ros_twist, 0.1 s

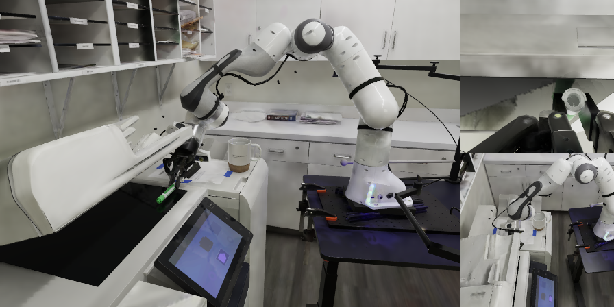R 664 189 21, 15 77 -62, -98 18 0, 18. Camera 390 1055 454, 10 -93 -35, -99 -10 -1

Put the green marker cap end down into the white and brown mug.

twist: {linear: {x: -0.003, y: -0.127, z: 0.021}, angular: {x: -0.08, y: 0.00, z: 0.05}}
gripper: {position: 0.000}
